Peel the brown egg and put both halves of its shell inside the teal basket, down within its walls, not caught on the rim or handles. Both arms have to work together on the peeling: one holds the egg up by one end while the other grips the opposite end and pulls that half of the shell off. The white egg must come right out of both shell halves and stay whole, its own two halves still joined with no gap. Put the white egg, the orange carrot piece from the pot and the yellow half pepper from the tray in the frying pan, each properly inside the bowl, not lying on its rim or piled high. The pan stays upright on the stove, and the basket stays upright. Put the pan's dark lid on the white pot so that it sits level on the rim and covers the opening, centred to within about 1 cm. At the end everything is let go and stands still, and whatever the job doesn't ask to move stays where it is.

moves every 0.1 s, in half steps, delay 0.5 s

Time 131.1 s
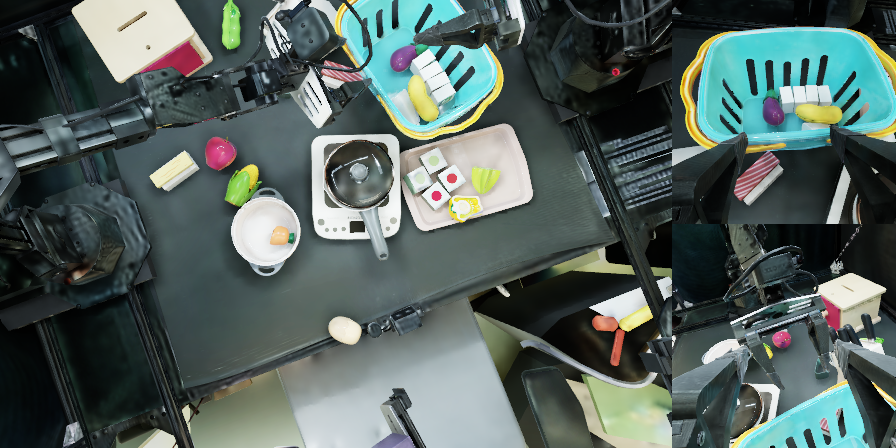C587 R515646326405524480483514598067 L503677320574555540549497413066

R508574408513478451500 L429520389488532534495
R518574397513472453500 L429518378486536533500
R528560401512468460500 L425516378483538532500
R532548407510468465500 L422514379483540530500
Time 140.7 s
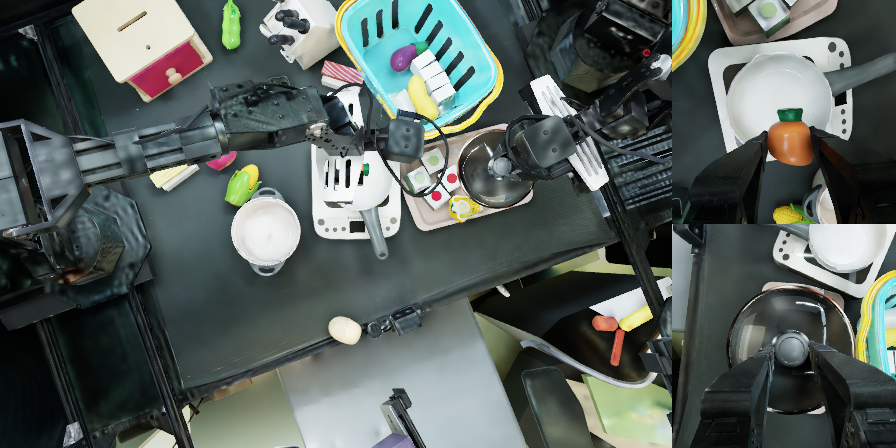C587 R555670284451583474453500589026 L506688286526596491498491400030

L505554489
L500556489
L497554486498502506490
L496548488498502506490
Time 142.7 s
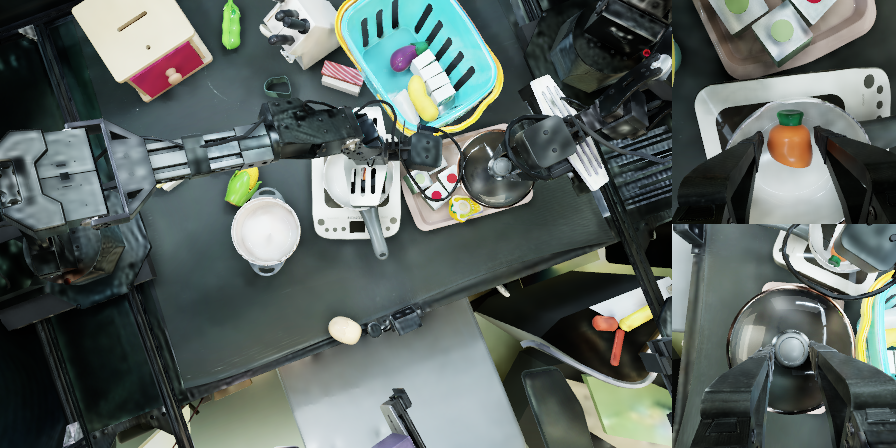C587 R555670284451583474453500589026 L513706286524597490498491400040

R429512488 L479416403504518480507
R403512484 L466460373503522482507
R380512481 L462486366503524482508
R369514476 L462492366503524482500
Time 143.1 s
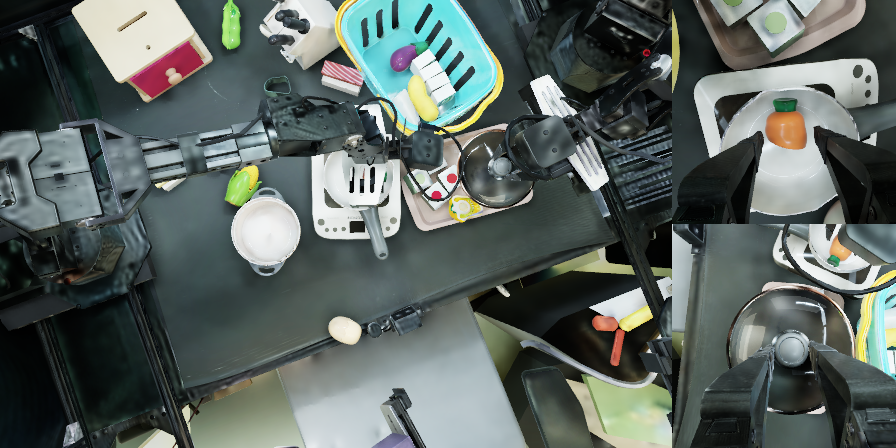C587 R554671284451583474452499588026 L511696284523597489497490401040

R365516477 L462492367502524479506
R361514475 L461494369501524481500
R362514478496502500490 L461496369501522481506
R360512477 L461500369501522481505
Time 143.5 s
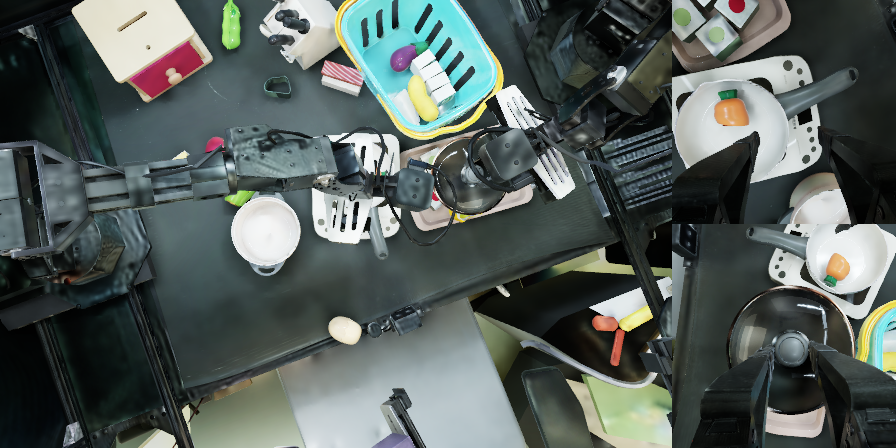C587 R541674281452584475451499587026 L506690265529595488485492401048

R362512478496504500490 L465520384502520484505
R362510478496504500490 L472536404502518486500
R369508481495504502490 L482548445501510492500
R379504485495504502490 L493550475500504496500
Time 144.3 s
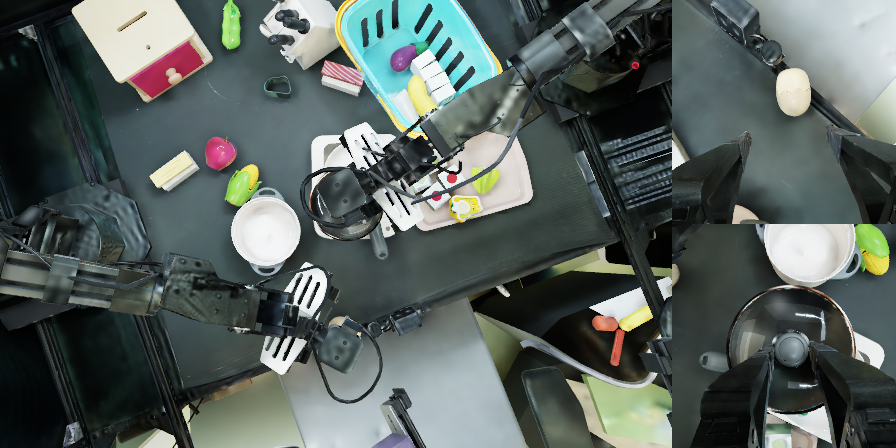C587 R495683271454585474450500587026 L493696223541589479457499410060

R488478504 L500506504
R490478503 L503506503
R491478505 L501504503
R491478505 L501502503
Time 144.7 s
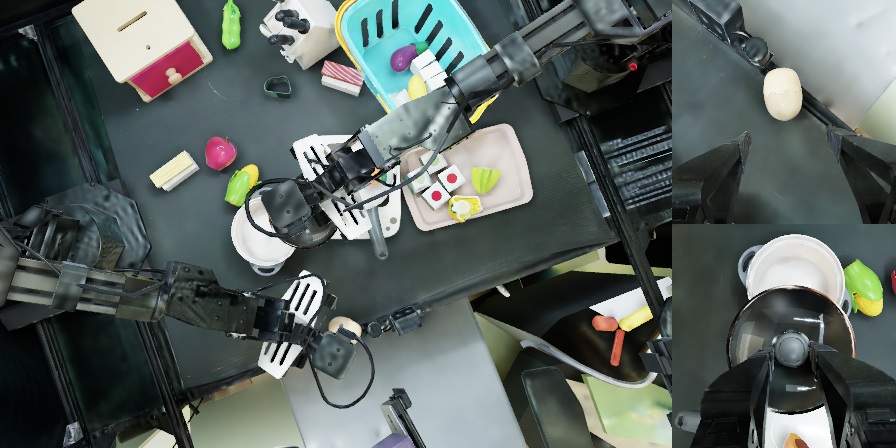C587 R482686269454585473450500587026 L493700223542588479458499409060

R491478505
R494482504
R497484501
R500490500
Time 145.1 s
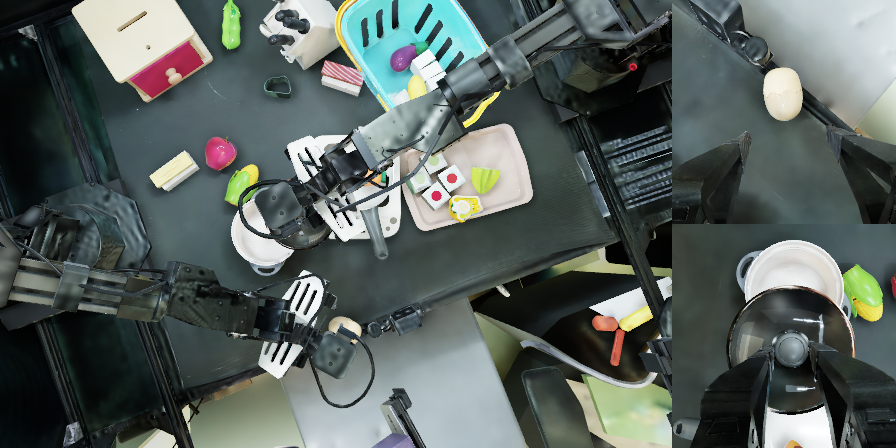C587 R482686269454585473450501587026 L493700223542588479458499409060

R500490500
R500492500
hold
hold
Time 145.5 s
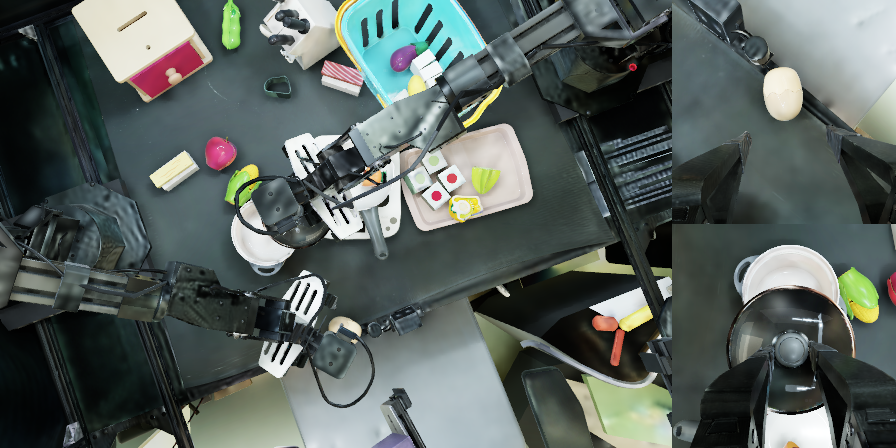C587 R481685270453584473451501587026 L493700223542589479458499409060

hold
hold
R485508494 L505516498501494498500
R470514488 L506534496500490500500
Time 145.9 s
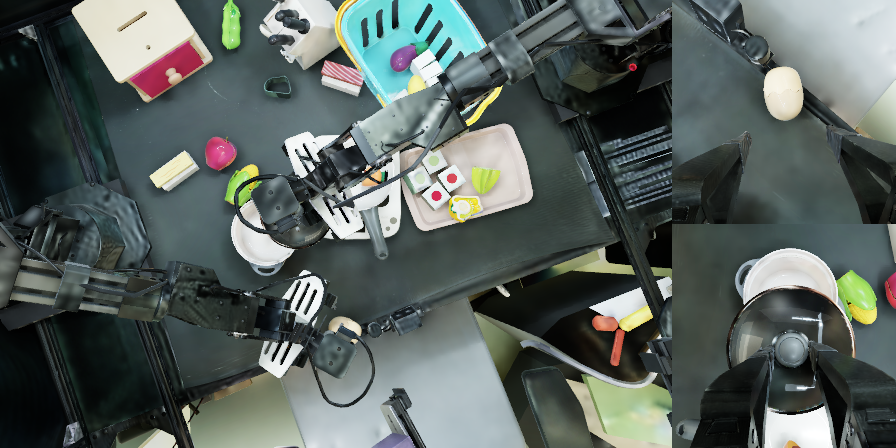C587 R481684269453584472451501587026 L493700223542589479458499409060

R450530479 L515552491500492500500
R441542476 L522562483500494500500
R443546475 L524558479
R450548479 L526544478
R466552484 L525526482
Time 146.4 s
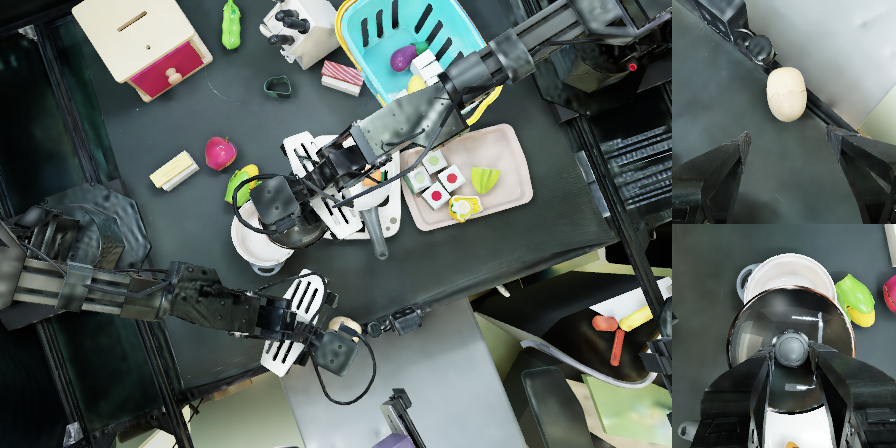C587 R477683268452583472452502587026 L494704224543588482462499408060

R478550491 L522514483
R488544493 L517502485
R491536496 L512494486
R494526498 L508490486
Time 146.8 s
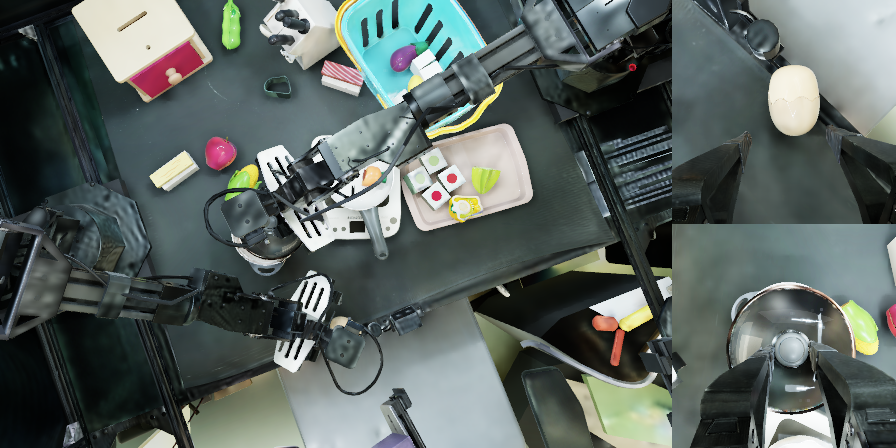C587 R469688264452583472452502588026 L496714223542589483464500407060

R499520497 L509490489
R499514497 L509490489
R501518498 L507490488
R498514499 L504494491
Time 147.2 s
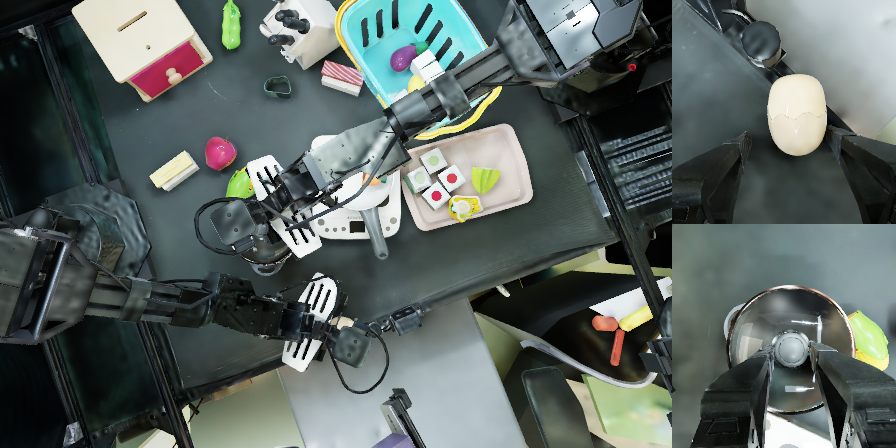C587 R466693263452583472452502588026 L498717222542589483464499407060

R500516500 L502494494
R501512498 L503496499
R501506498 L503496499
hold
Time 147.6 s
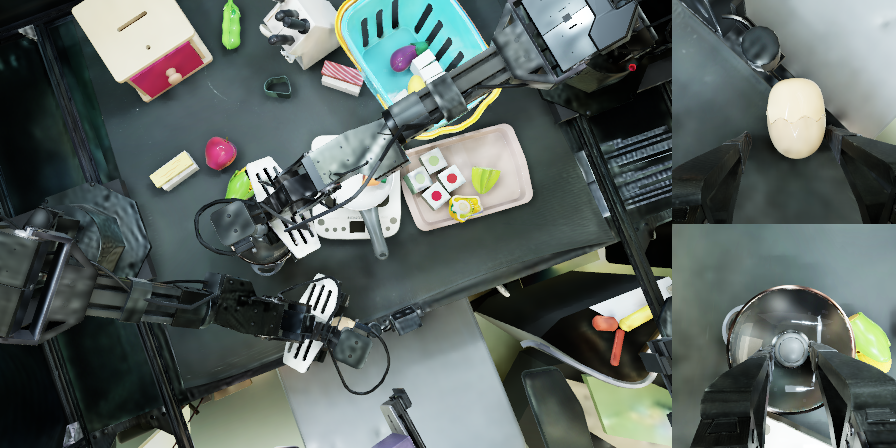C587 R466694263452583472452502588026 L499717221543589483464499407060

hold
hold
hold
hold
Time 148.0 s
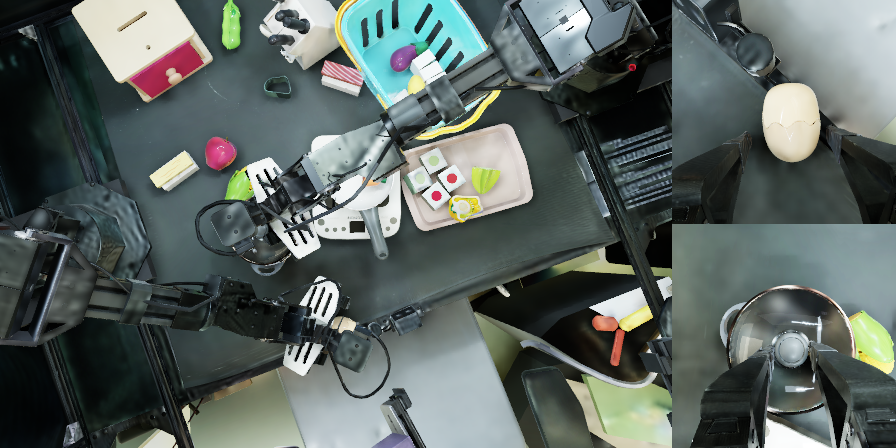C587 R466695263453584472452502588026 L499717221543589483464499407060

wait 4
R500500500502498501517 L502498501500500500485
R499500502502500501517 L502498501500500500485
R500500500500500500514 L499500502500500500491
hold
hold
hold
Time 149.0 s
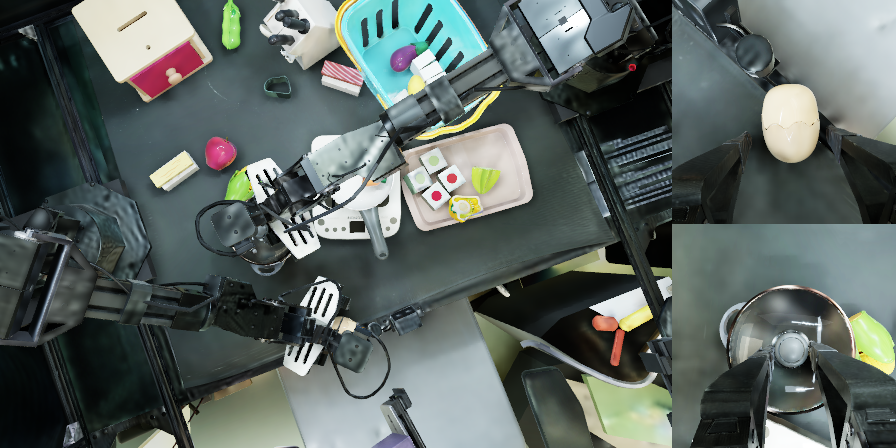C587 R466695263453584472451501587027 L499716220543589483464499407054

hold
L500500500500500500460
L500500500500500500460
L499500502500500500464
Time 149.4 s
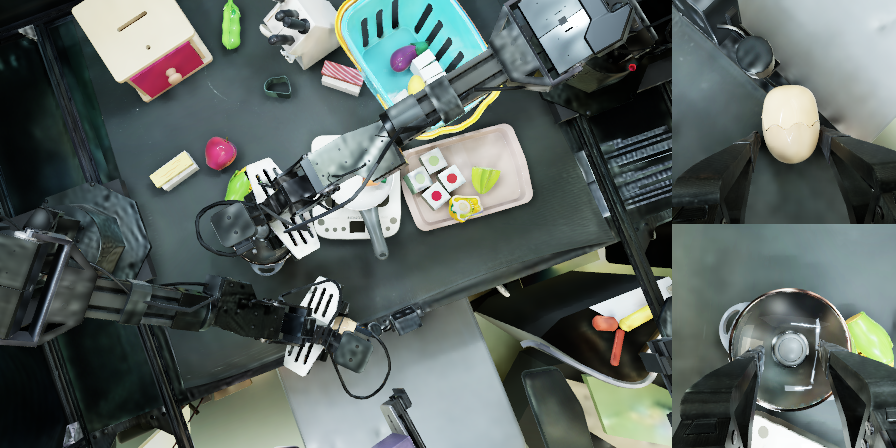C587 R466695263453584472451501587041 L499716220543589483464499407045

L500500500500500500464
L500500500500500500464
R504484502 L500484500
R505466504 L500468500
R539434516499502497500 L500434500
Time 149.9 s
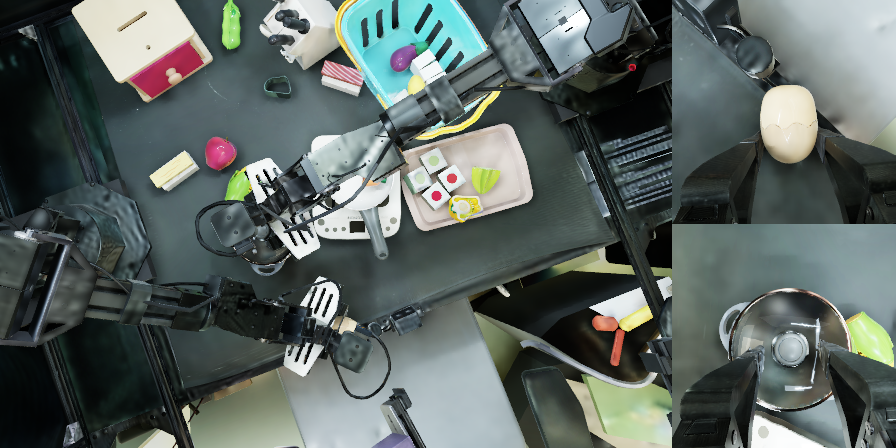C587 R466695263453584472451501587041 L499716220543589482463499407038

R567400526499506497500 L504404500
R607418533497512490508 L503388503
R634460536499514482508 L501386507500496496490
R654492531499514476511 L499386517500490494490
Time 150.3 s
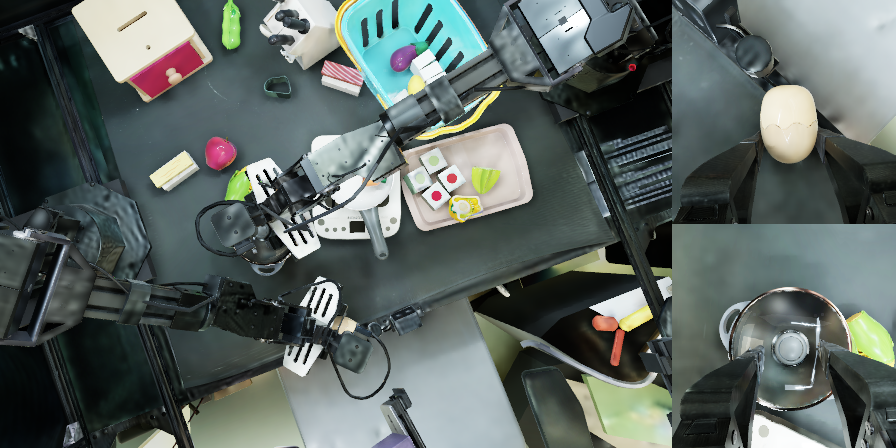C587 R466696263454585473451501587041 L499715221542589483463499407038

R658502532499514476508 L499388528499484491490
R658506532499516476510 L497400538500480489490
R655510533501516477507 L497410544501478487490
R656522530501514477507 L497432544503480488490
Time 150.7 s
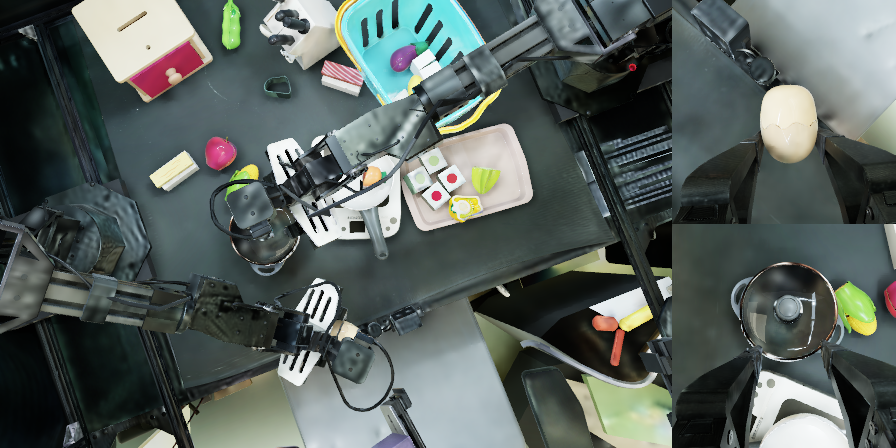C587 R481684269457587475458505591048 L498698221543589483464499407038

R656528525501514477500 L500448537502484490490
R654542520501512477500 L502472522500490494490
R652550515502512479500 L503488514501494498490
R641556508501510481500 L503498510
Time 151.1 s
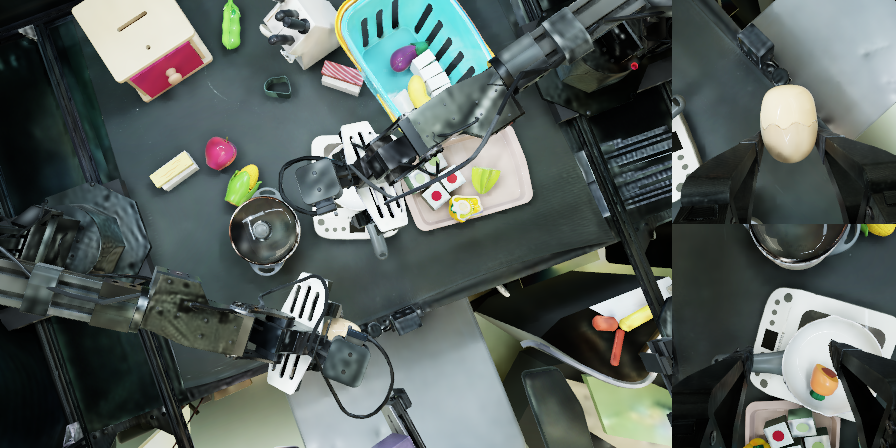C587 R507683275467592478470512595060 L497680225549586487474501403038

R628558505503508482500 L503500508
R599550506503506486500 L504500506
R578542506505504489500 L504500506
R547530506505500493500 L504500506
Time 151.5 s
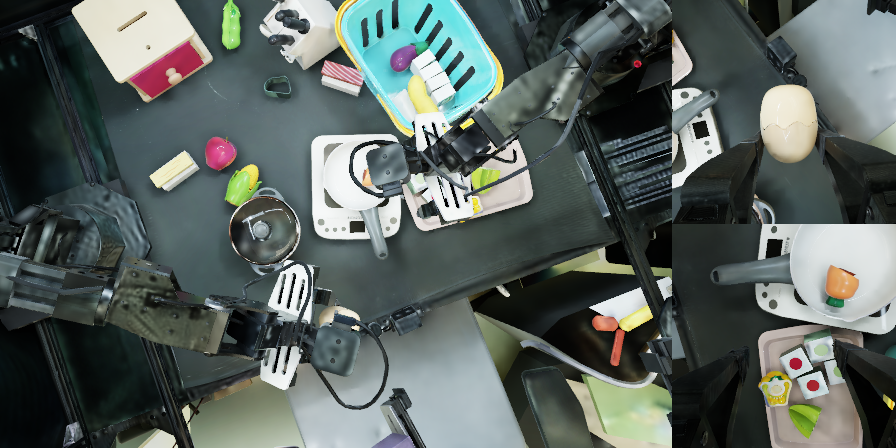C587 R532688278476595479482516597064 L497674229554584491480502402038

R525520508 L504498502
R511514509 L504500502
R509514510
R509514510
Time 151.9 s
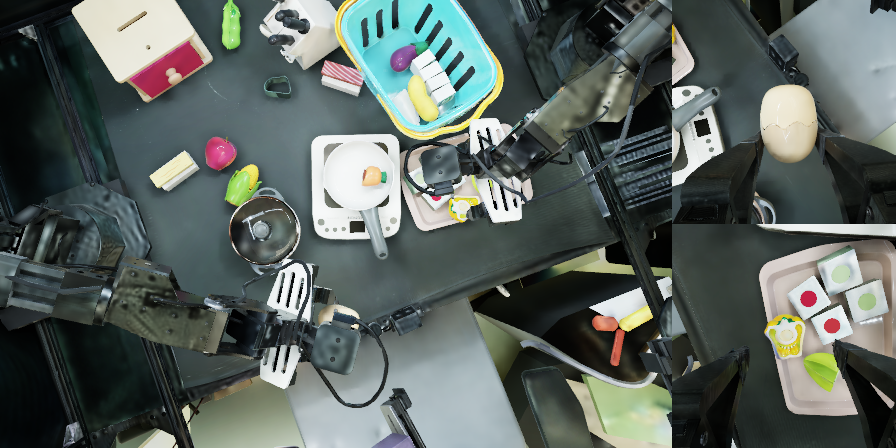C587 R551694278483596480489518598064 L497674230554584492481503402038

R509514510
R508512508 L501504498
R506508502
R504506502
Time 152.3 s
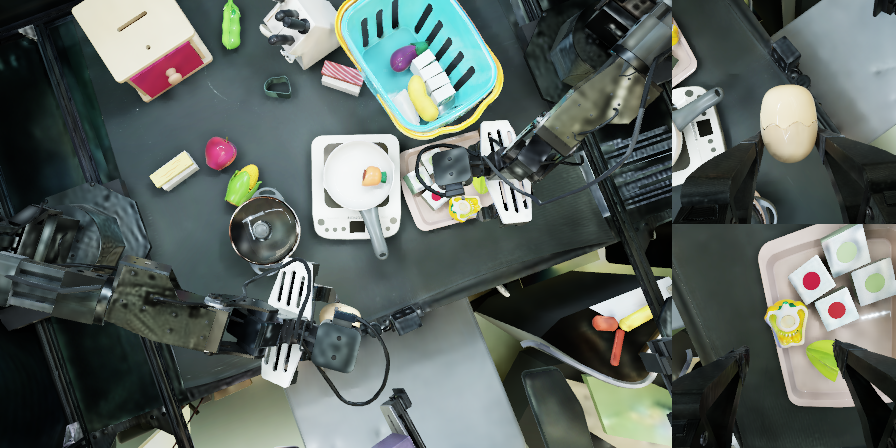C587 R552695277483597480489518598064 L497673230554584492482503402038

R504506502
R502504501
hold
hold
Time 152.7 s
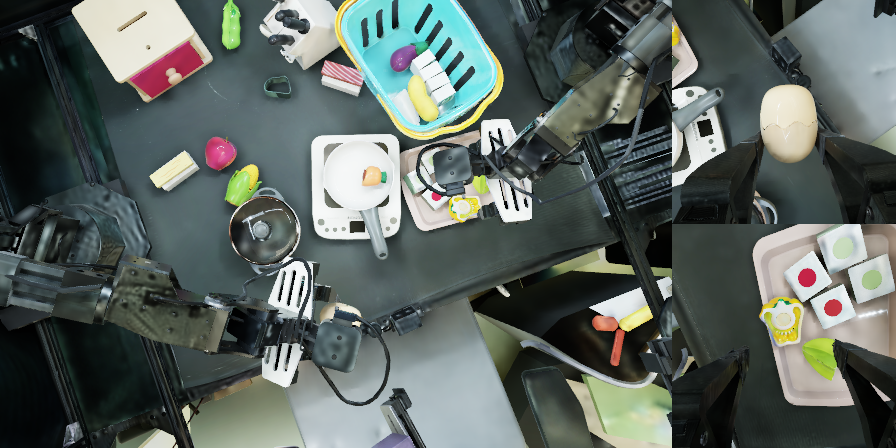C587 R553696278484597481488517598064 L497673230554584492482503402038

hold
R504514495499500491500
R508528490501500481500
R505544487502500479500
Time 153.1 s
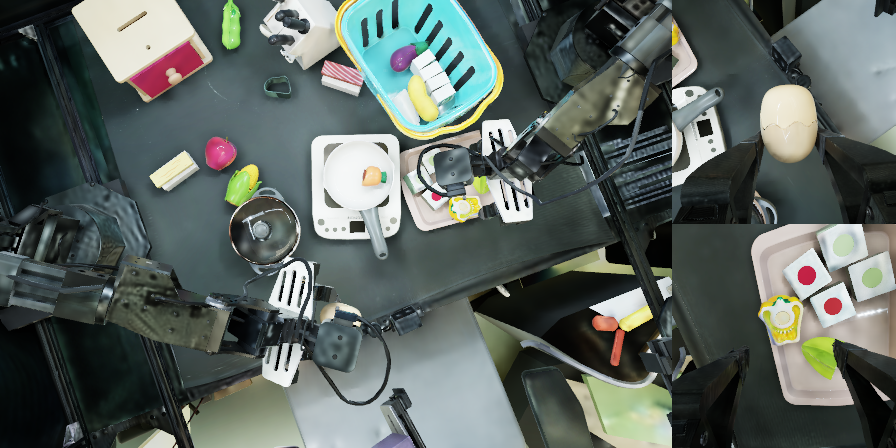C587 R553697279484597482488516598064 L497674230554584492482503402038

R497548481499500482500
R491542481497502490500
R485536483
R483528484
R485524485
R485518485
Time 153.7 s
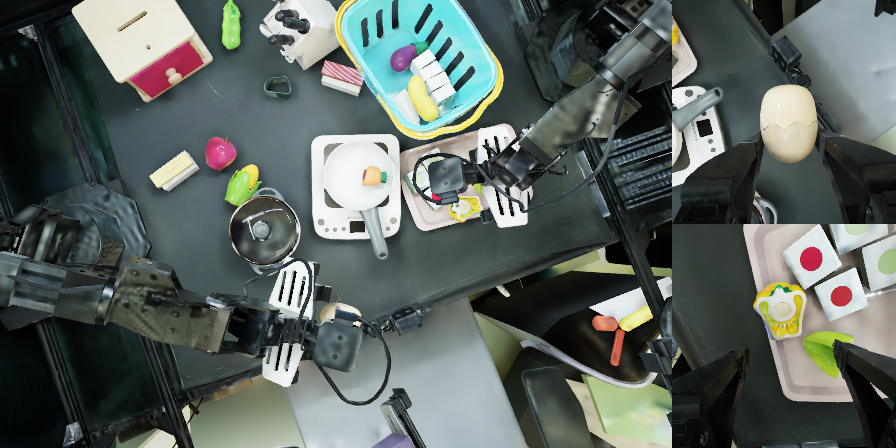C587 R557705278496599485488515598064 L497674230554584492482503402038

R486514486
R487504488
R489496489
R489492491497500503495
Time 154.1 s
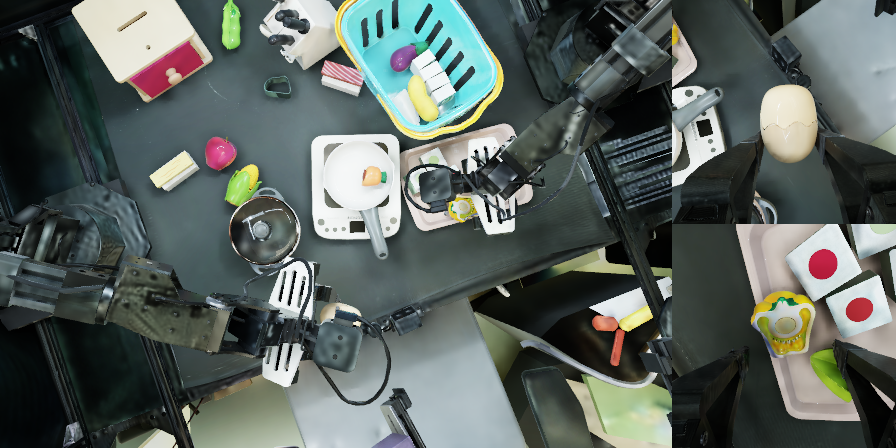C587 R556712276498599484490515598064 L497674230554584492482503402037

R490492492497500503495
R490492492497500503494
R490492492497500503494
R492492492497500501494
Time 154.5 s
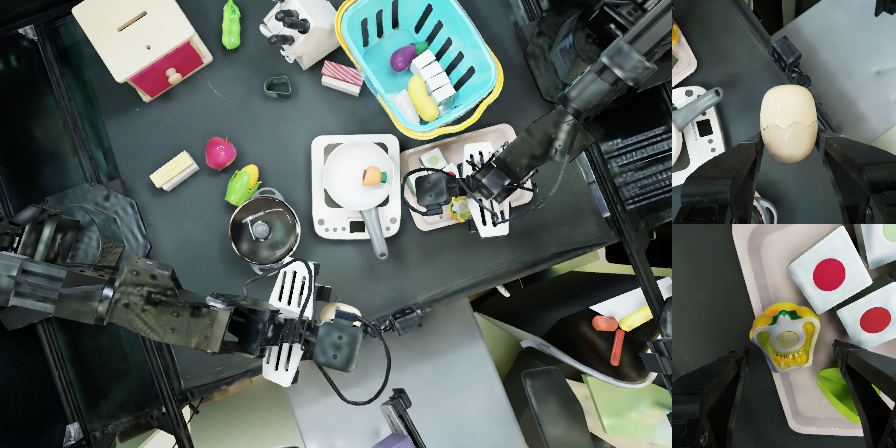C587 R555714275498599485490515598064 L497674230554584492482503402037

R493494495497500501494
R497496497498500499494
R497498501500500500494
R497498501500500500494
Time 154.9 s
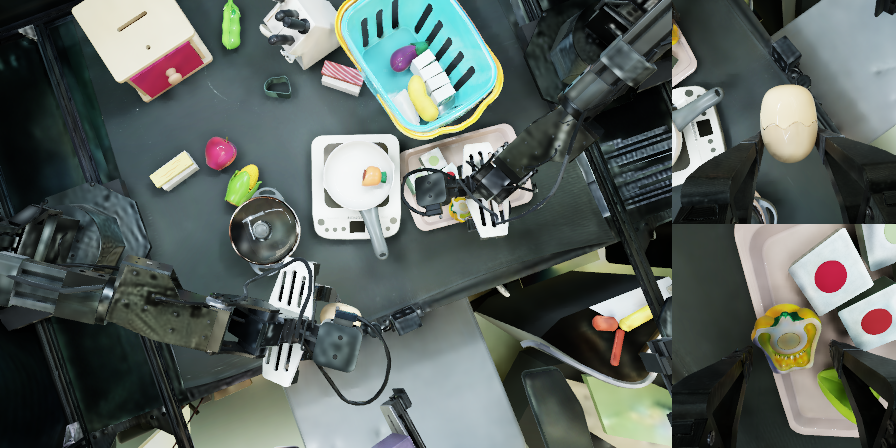C587 R555714275498599484490516598056 L497674230554584492482503402037

R497498501500500500494
R498498499500500500494
R500500500500500500494
R501500503500500500495
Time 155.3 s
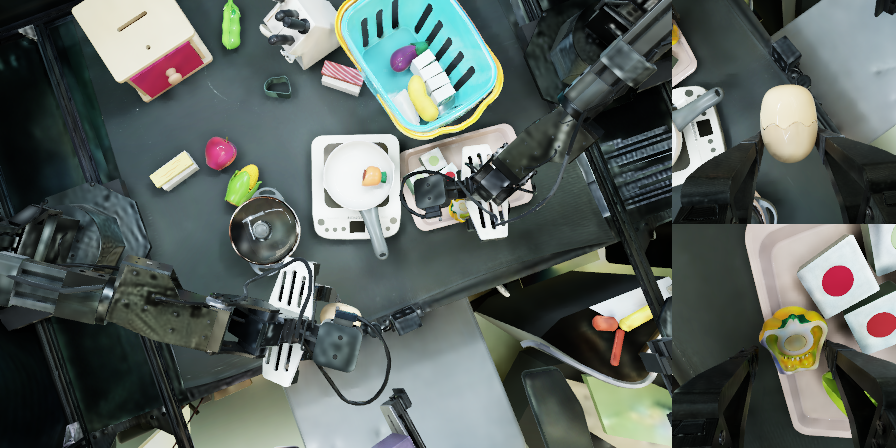C587 R554713274498599483490517598047 L497674230554584492482503402037

R500500500500500500495
R500486500500500500507
R501472503
R498422499
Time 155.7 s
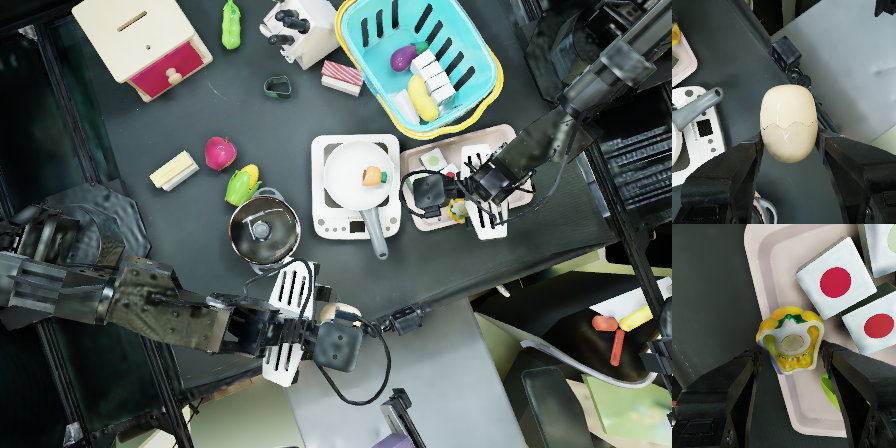C587 R554713274498599483490517598044 L497674230554584492482503402037

R496382498
R468372509502508501500
R439380518506514502500
R398422532510522502500
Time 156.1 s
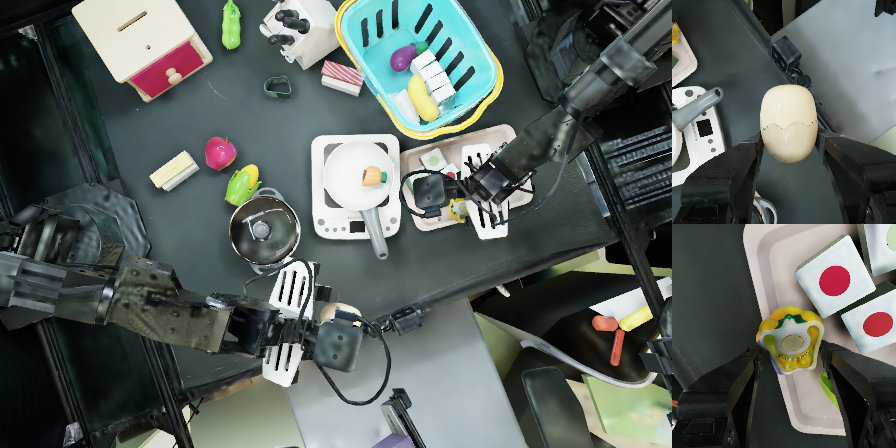C587 R554712274499599484489516598043 L497674230554584492482503402037

R374458539513526501500
R361486542515528500500
R359496544516530498500
R369498539515528500500
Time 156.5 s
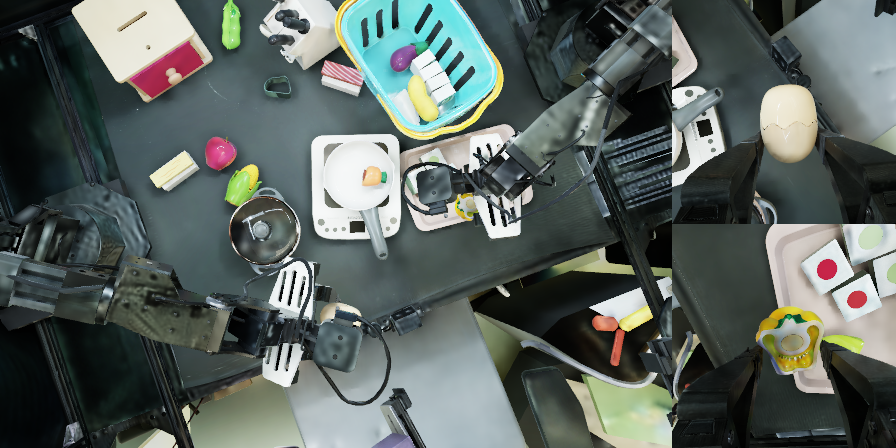C587 R548690275497599485494514599043 L498674230554584492482503402037

R379496537513526499500
R406496528511520500500
R428498522509514499500
R459496511506508502500
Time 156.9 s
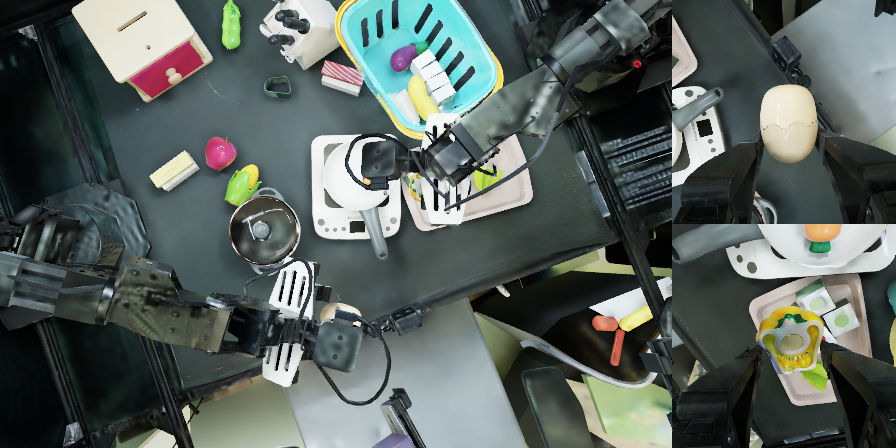C587 R527687281496600493508507599043 L498674230554584492482503402037

R481496503
R494496498
R498496499
R498494499
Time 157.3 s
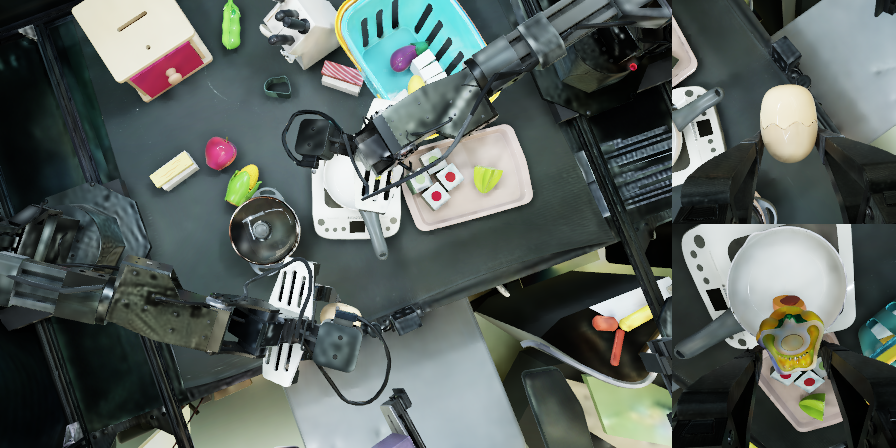C587 R509687287497600501521500598043 L498674230554584492482503402037

R499496497
hold
hold
hold
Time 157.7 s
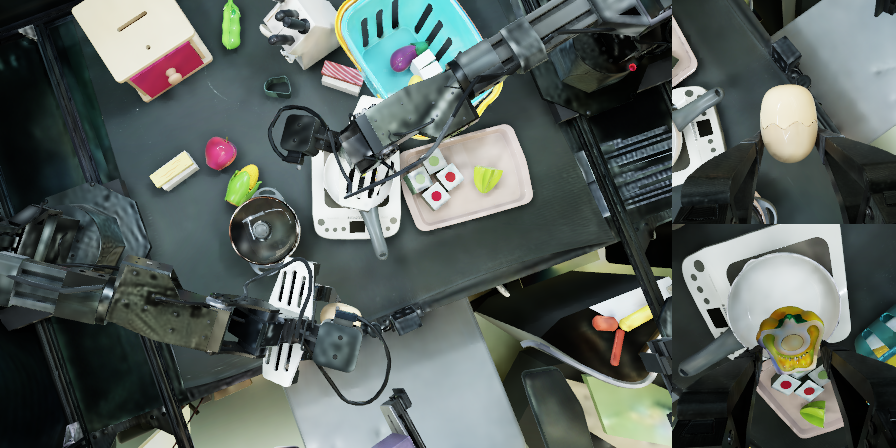C587 R507687287496600502522499597043 L498674230554584492482503402037

hold
R492514503500502500500
R482526508
R475544509500504500500
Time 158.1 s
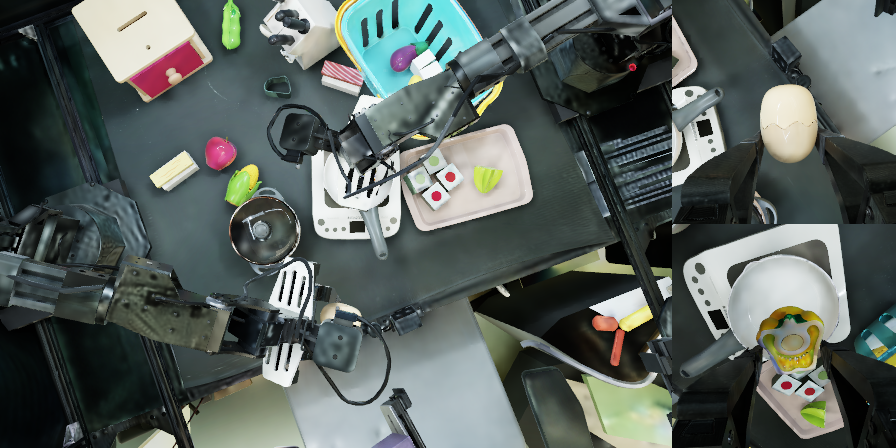C587 R507687287496600502523499597043 L498674230554584492482503402037

R472558515500506500500
R479558513
R489556511
R499552508
R503548508
R503540508
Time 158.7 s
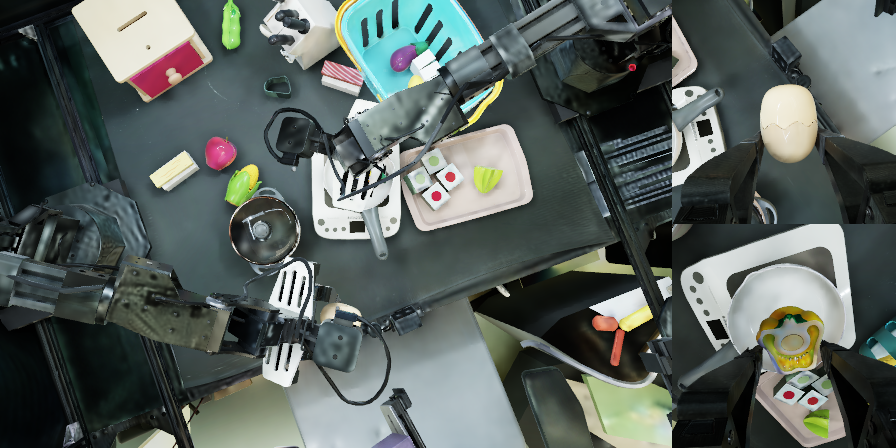C587 R503694288495600502525499597043 L498674230554584492482503402037

R500532506
R501522507
R503516508
R503510508
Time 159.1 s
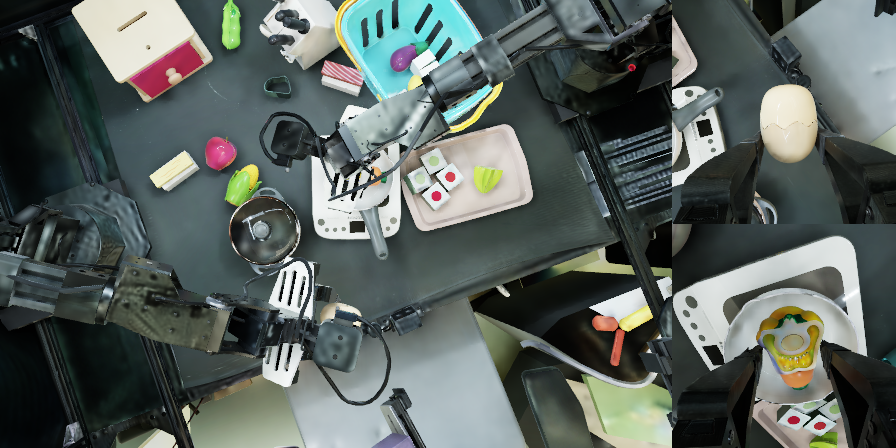C587 R502700288495600502525500597043 L498674230554584492482503402037

R503508508
R504510510501502498514
R505510509502502496507
R503506508
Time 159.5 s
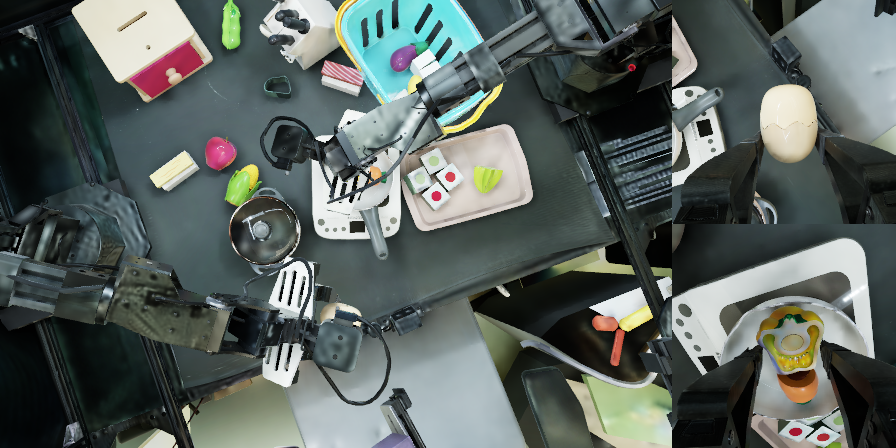C587 R501703287495600502525500597043 L498674230554584492482503402037

R504504506
R503502503
hold
hold
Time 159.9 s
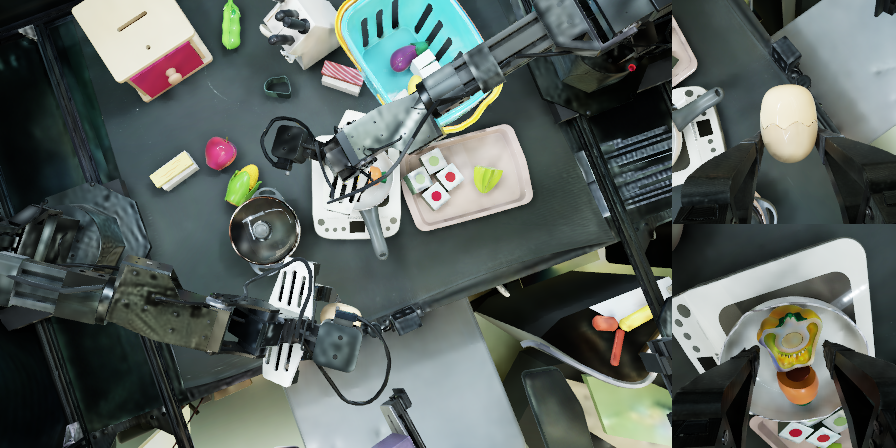C587 R502704288495600502525499597053 L498674230554584492482503402037

R500490500
R500478500
R498452499
R493426497
R491384496496498509500 L505498519499496497490
R490356498495496511500 L511496537498492495490
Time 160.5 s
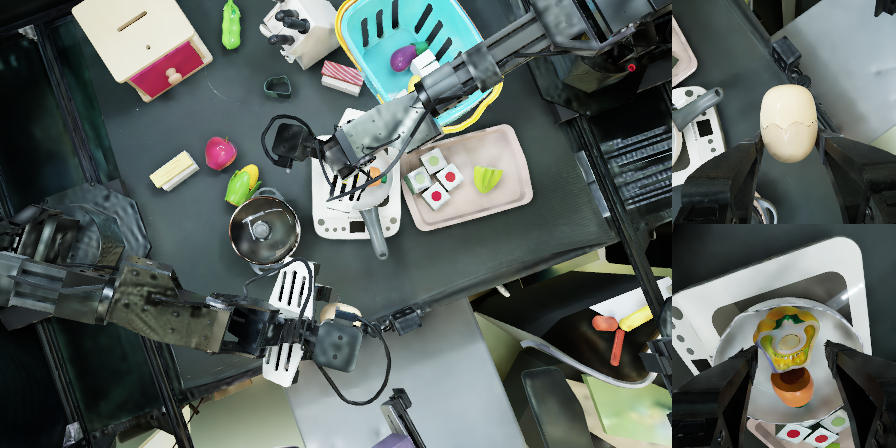C587 R502704289497600503526498597051 L498674230554584492482503402037

R490352513493484527500 L518494572497486492490
R493360532493474543500 L520494595495482491490
R494382545495468554500 L518490620495476487490
R498406551497466555500 L513488631495474485490
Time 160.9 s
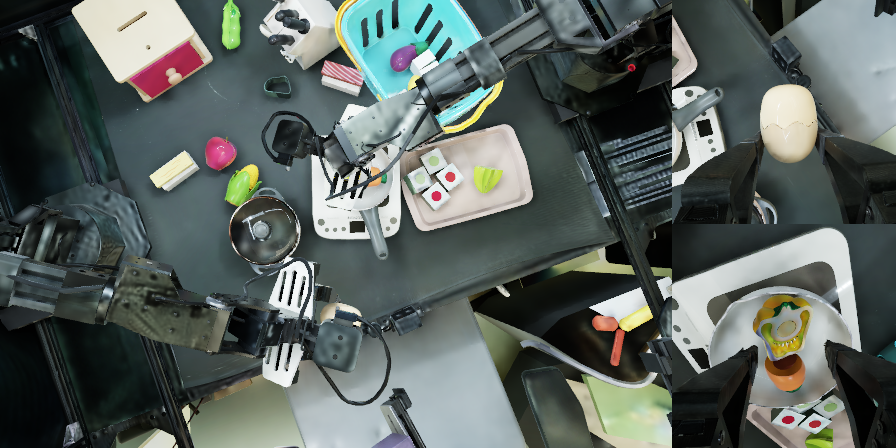C587 R503694289499600504526497596051 L498673231555583492483502402037

R500426552497466555500 L505482634498472484490
R500432552497466555500 L500482636497472486490
R500436552494466556505 L492482635500472485490
R501440550495466554505 L484482634500472485490
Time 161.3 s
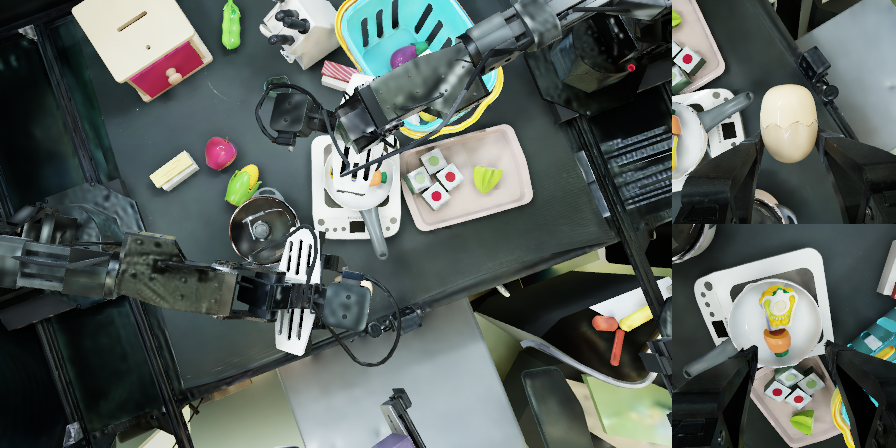C587 R502674294479598499513504599051 L502673245559580496492501400037

R503444546495470550500 L475482635502472484490
R502448542495472548500 L469482632502470484490
R501460529496478537500 L463482621503472486490
R500468522495486528500 L462484608505474489490
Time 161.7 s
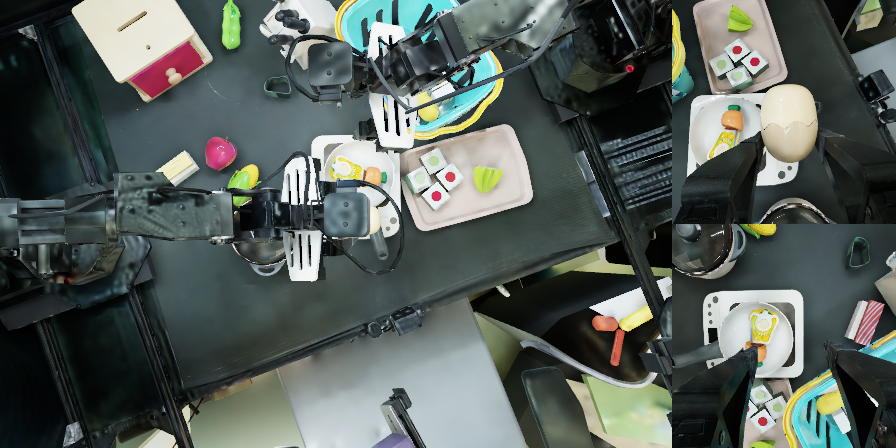C587 R503663303451586489489506599052 L504670270566575506510499400037

R499482508494492515500 L467488581504480491490
R497492501495498507500 L471490560503486493490
R497498497 L482494529502492494490
R495498496 L489496511
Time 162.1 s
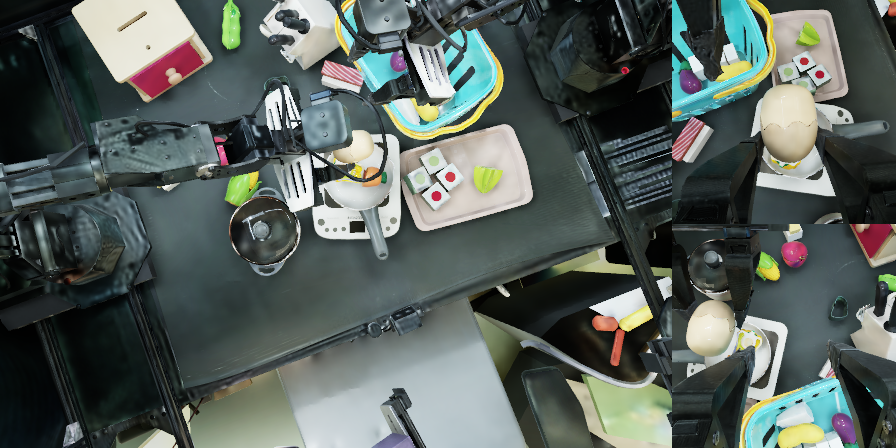C587 R504654311432569476468501595055 L501667294571568519527499404037

R495498496 L494498498
R495500496 L494500493
R495498496 L494500493
R497502497 L495498496
